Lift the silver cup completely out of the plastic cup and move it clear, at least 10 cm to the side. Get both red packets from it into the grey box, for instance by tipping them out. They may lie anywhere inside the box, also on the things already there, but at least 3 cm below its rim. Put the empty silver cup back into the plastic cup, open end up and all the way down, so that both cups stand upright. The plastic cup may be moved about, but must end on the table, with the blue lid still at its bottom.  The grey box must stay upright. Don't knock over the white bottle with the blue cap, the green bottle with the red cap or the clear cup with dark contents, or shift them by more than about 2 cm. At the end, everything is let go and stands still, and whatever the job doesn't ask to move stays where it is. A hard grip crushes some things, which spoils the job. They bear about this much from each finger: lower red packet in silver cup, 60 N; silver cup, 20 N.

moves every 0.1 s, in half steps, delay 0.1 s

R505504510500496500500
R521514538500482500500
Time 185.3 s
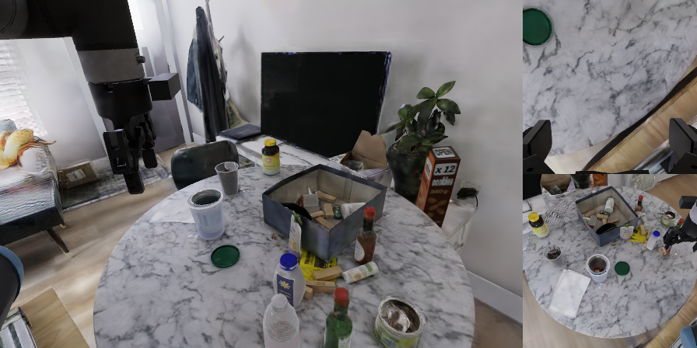C528 R448552349497600499512500401085

R540532581500462500500
R558558635502438498500
R564592691502414498500
R555628743502396498500
R538610701502414498500
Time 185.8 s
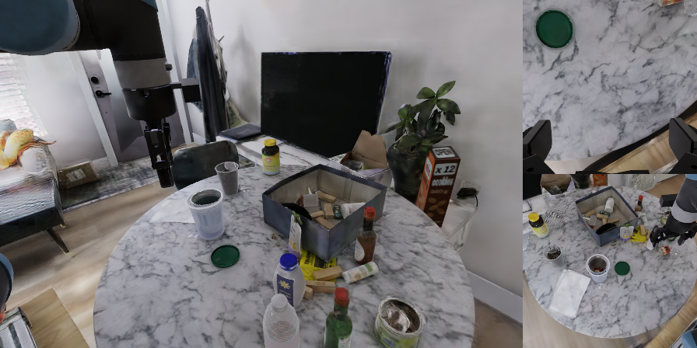C528 R455559366498600500539500408085

R512640725500408498500
R483664739500404498500
R478636691500424498500
R455658701500420498500
R436666692502422498500
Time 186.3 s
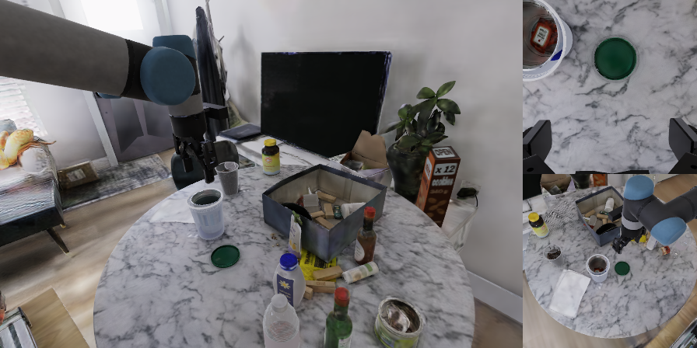C528 R456579399499600500576500435085

R443632648500438498500
R436630634500442500500
R445602600500456500500
R459574567500470500500
R471548542500482500500
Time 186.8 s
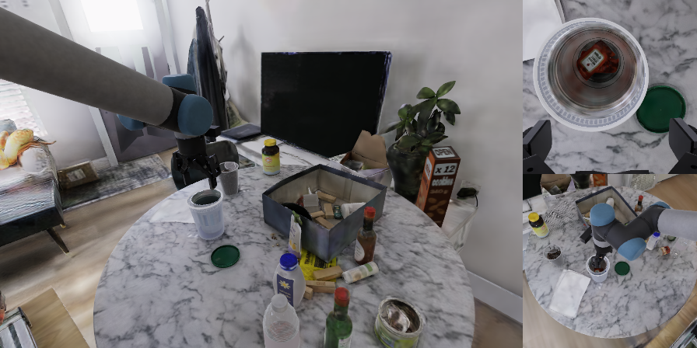C528 R448598420500600500592500460085

R482528521500490500500
R489514509
R494508504
R496506502
R498504500
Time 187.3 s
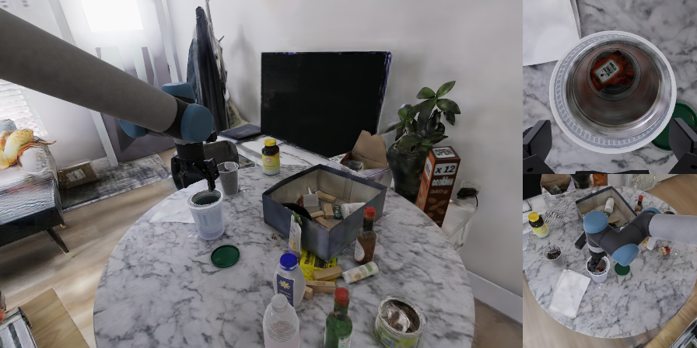C528 R446601423500600500593500464085

hold
hold
hold
hold
R500500500500500500460
R500500500500500500460
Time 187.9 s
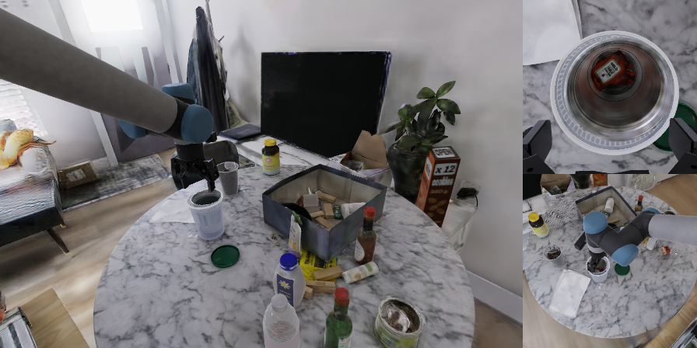C528 R446602423500600500594500465085

R500500500500500500460
hold
R500500500500500500462
R500500500500500500476
R500500500500500500490
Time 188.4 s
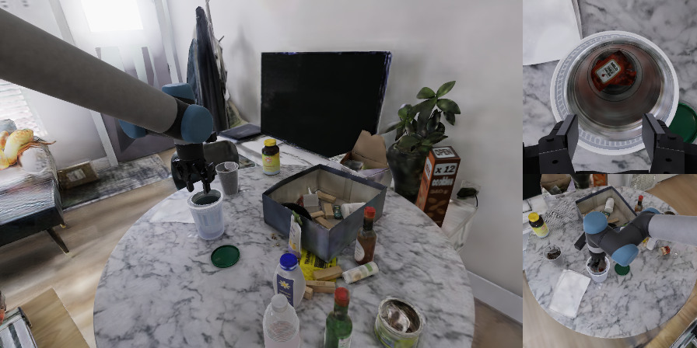C528 R446602423500600500594500465045

R500500500500500500492
hold
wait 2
R506526506
R515572517
R518596523
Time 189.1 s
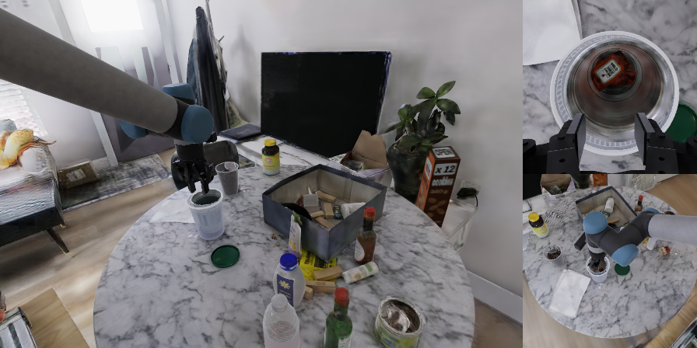C528 R446603423500600500594500465037

R517586519
R511564513
R508538507
R504520502
R502510500
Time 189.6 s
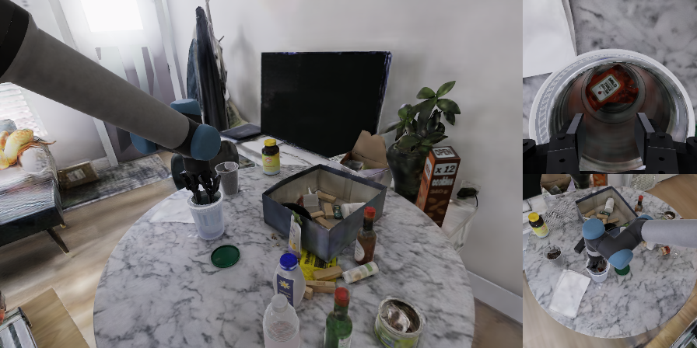C528 R448613426500600500594500465037

R502504498
hold
hold
hold
R500498500500500500527
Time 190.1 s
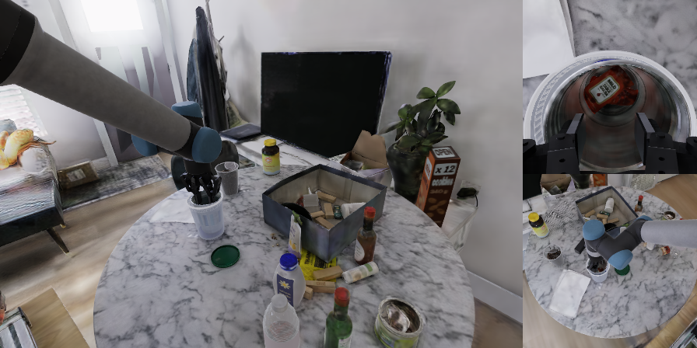C528 R448614426500600500594500465037

R500498500500500500527
R500498500500500500527
R500498500500500500527
R500498500500500500518
R500498500500500500517
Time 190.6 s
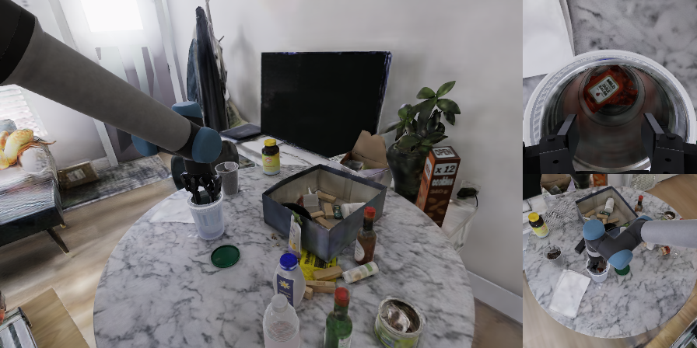C528 R448614425500600500594500465047

R500498502500500500517
R502478504500500500517
R507428513500500500517
R511356517500500500517
R511284517500500500517
R503234508500500500517
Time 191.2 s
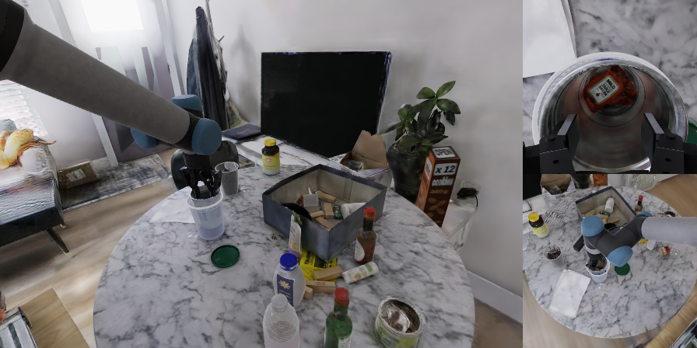C528 R449604427500600499594500465047

R500280502502500500517
R493286491502500500517
R489330487502500498517
R491378487500500498517
R495422492500500498517
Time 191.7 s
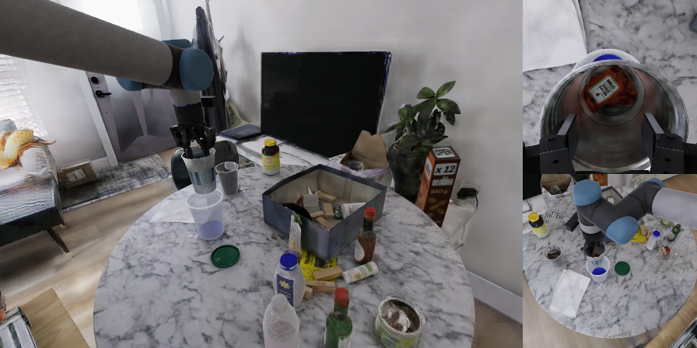C528 R449572426500600500594500465047

R496456496500500500517
R498478500500500500517
R498490502500500500517
R500494502500500500517
R500496502500500500517
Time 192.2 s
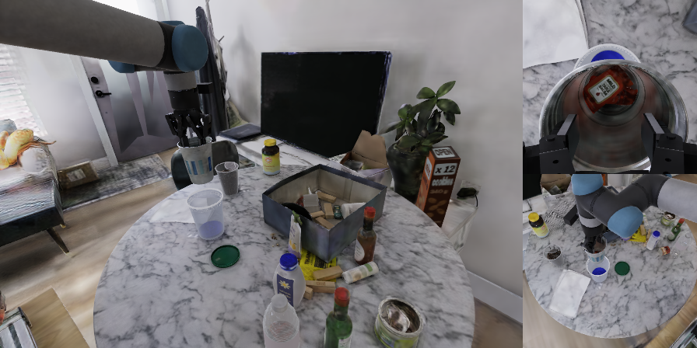C528 R448567425500600500593500465047

R500498502500500500517
R500500502500500500517
R500502502500500500517
R500502500500500500517
R500502500500500500517
R500502500500500500517
R500504502502500500517
R499508508504498504517
R501516516507494511517
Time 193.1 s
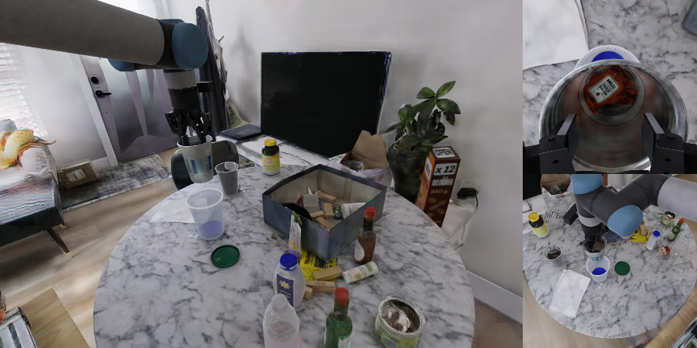C528 R448567426500600500594500465047

R502524528511490517517
R505532538516488525517
R508538551522484532517
R513540563529482536517
R521542576537478541517
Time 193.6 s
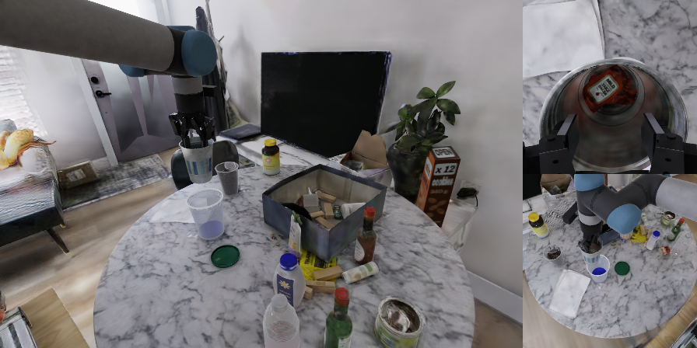C528 R448571431488599507595514471047

R528538584547476544517
R537534593555474544517
R549526598563474545517
R561518599571476543517
R575506598579478540517
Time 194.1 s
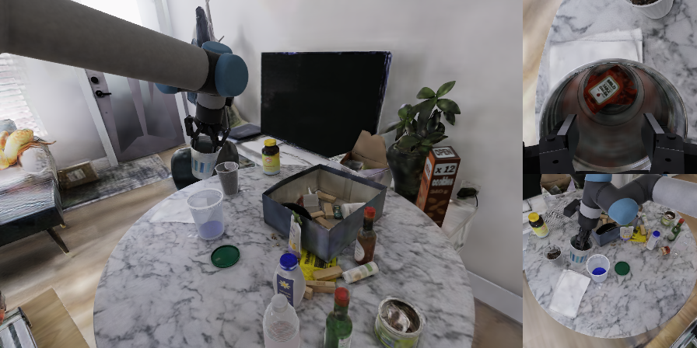C528 R452576445464588529591540491047

R592496593588480536517
R610484584594484531517
R627472573600490525517
R644462561603494521517
R659454544605500516517
